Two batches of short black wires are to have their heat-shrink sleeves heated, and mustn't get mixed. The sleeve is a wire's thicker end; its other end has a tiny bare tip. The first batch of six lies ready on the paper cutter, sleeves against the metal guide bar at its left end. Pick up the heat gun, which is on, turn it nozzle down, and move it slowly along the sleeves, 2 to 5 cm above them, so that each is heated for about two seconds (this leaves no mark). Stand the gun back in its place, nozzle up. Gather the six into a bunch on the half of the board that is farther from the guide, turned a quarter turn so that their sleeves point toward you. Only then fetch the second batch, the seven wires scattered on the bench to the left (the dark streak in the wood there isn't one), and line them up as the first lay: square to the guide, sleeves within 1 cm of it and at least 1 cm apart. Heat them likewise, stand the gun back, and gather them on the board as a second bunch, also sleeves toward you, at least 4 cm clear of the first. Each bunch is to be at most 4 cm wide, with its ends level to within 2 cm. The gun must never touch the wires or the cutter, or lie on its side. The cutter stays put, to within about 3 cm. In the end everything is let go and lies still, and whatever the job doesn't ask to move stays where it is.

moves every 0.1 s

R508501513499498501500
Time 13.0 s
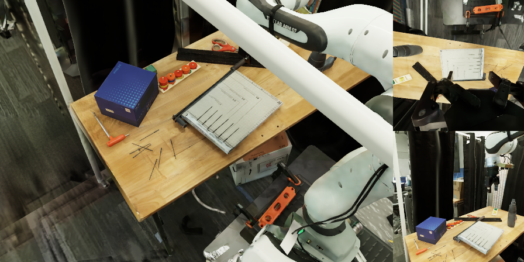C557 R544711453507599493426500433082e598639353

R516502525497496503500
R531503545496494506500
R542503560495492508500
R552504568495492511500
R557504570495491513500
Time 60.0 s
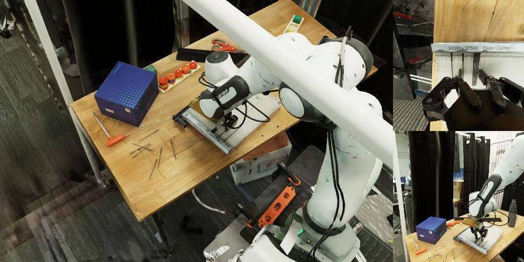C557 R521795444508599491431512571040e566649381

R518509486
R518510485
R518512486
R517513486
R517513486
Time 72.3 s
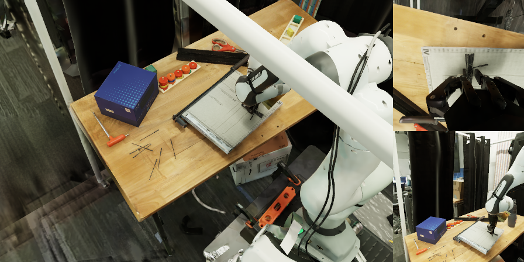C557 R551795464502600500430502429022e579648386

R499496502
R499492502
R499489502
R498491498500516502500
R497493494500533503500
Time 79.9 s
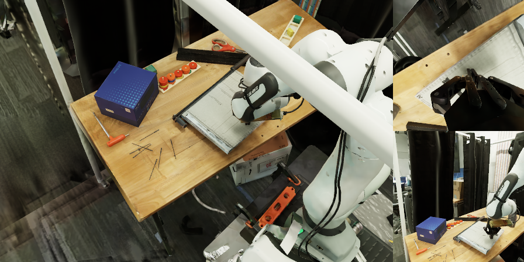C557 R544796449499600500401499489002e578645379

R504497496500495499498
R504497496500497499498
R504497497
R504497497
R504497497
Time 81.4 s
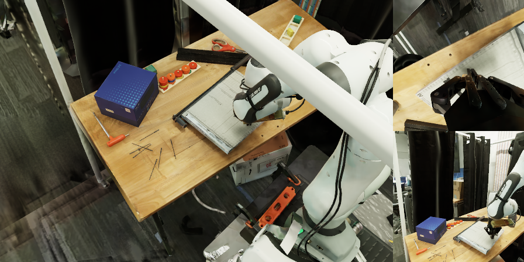C557 R545795448500600500401500485002e580644377

hold
hold
R499500501500500500514
R499500501500500500509
R500500501500500500507
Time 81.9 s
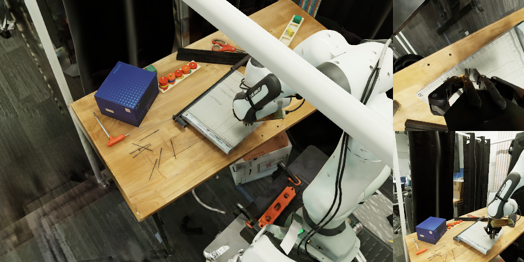C557 R545794448500600500401500486013e580644377

hold
R499496502500495500500
R499491504500491500500
R498492508500478500515
R498493510500467500515
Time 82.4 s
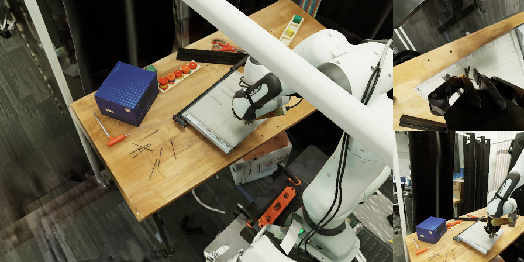C557 R545793449500600500403500475018e580644377

R498496511500460500512
R498499512500457500500
R498502511500462500500
R498506511500468501500
R498508508499479501500
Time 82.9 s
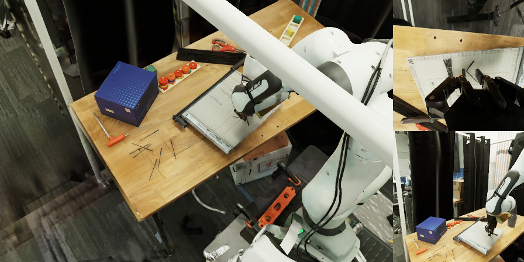C557 R544791453500600501424501436026e580644377

R498508506499488501500
R497508504499494501500
R496507502499496501500
R496506502499497501500
R497506502
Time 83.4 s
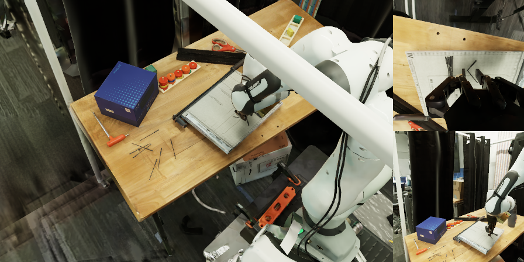C557 R544792454501600501428501430026e580645378

R498506502
R498504501
R498503501
hold
hold
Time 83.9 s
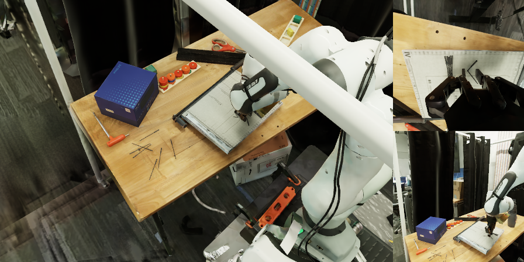C557 R544793454500600499429500429026e579646380

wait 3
R500501500
R500504500
R500506500
R500507500
R500507500
R500506500
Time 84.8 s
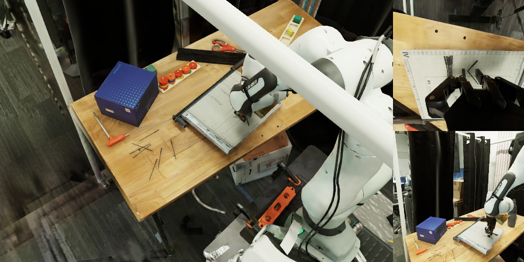C557 R543795454500600500429500430026e578646381

R500506500
R500505500
R500505500
R500505500
R500505500
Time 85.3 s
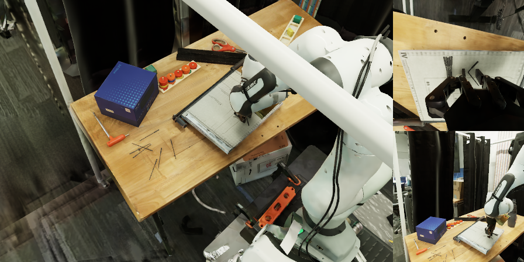C557 R543796454500600500429500430026e578646382

R500505500
R500506500
R500507500
R500508500
R500500500
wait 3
R500500500500500500490
R500500500500500500490
R500500500500500500488
hold
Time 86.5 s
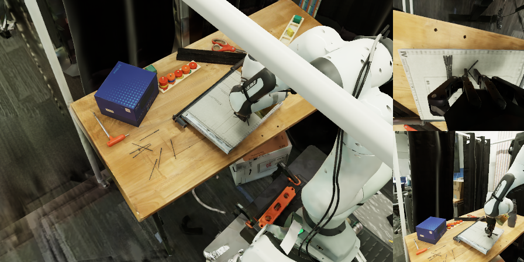C557 R543796455499600500429500430013e578646382

R501500499500500500491
hold
R501500499500500500493
hold
R501500499500500500494
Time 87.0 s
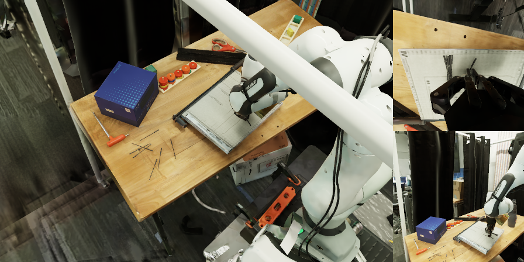C557 R543795455499600500429500430004e578646382

hold
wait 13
R501497499
R500493499
R500493499
R500493500
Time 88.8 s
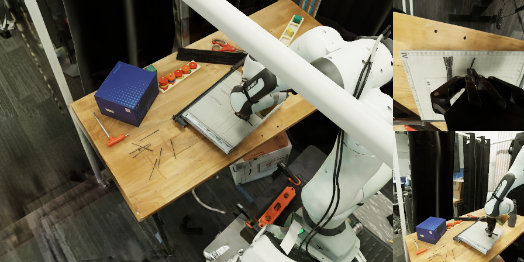C557 R544795454499600500429500430003e578646381

R499493501
R498493502
R498493502
R498493503
R498493502
R498494502
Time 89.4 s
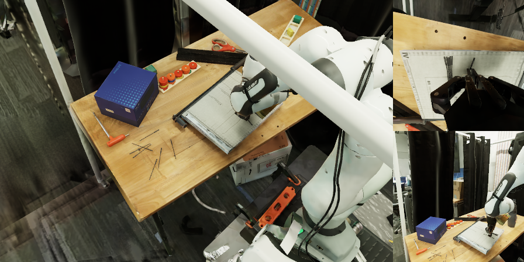C557 R544794454499600500429500430003e579646381

R499496501
R499498501
hold
hold
hold
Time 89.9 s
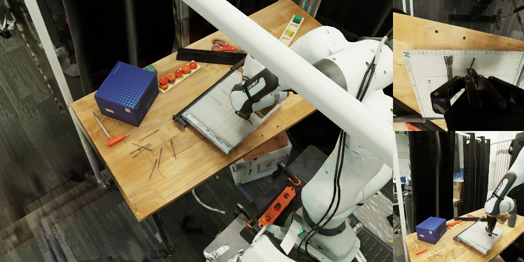C557 R543793454499600500429499430003e579645380

R499501502
R499501502
hold
hold
R500502500
R500502500
R500502500
R500502500
R500502500
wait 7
R504499504
R509498508
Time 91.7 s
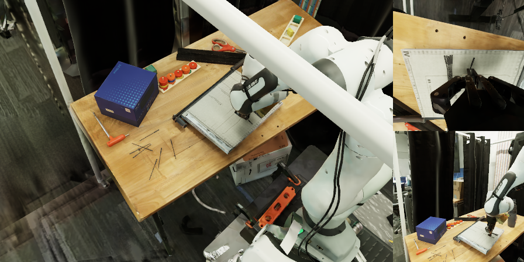C557 R543793455499600500429500430003e579646380

R513498512
R516498513500499500497
R517499513
R518500513
R516501511499498500497
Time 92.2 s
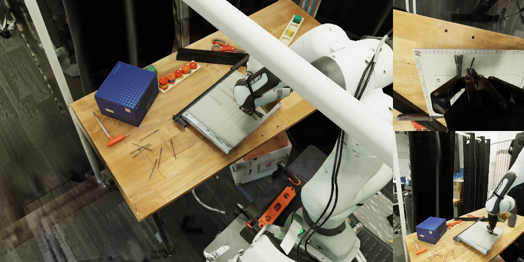C557 R548793459499600501429500430003e580646381

R513502509
R509503506
R507505504
R504504502
R503503502
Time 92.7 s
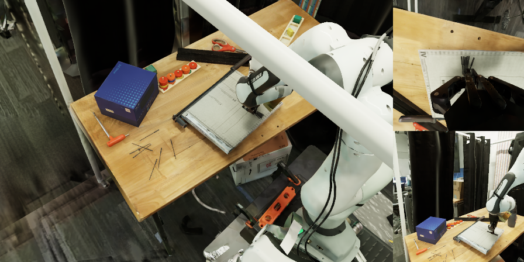C557 R551794461500600501430501429003e580647383

R503501501
R502500501
R503499501
R503499501
R502499500
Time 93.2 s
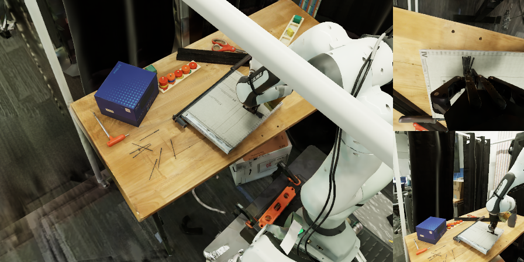C557 R551794462500600501430501428003e580647384

hold
R498500499
R497500498
R497500498
R498500499
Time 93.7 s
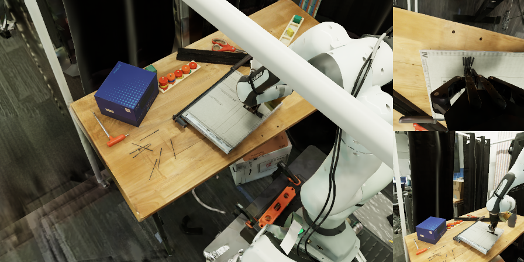C557 R551794462500600500430500428003e580647384

hold
hold
hold
R500499500500500500514
R500499500500500500508
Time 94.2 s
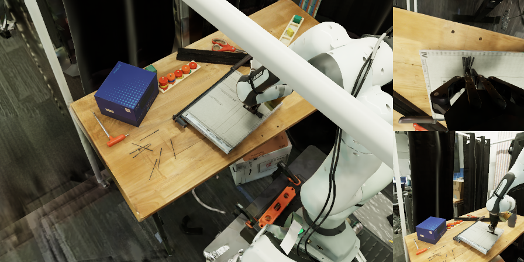C557 R551794462499600500430500428004e580647384

R500499500500500500507
hold
R500493499
R500487499
R500482499500500500511
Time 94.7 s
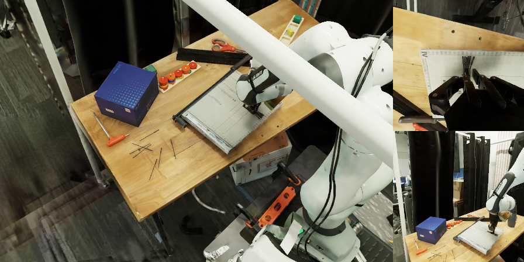C557 R551794462499600500430499428011e580647384

R500477499500500500511
R501481499501500500508
R502486498
R503492497
R503496496
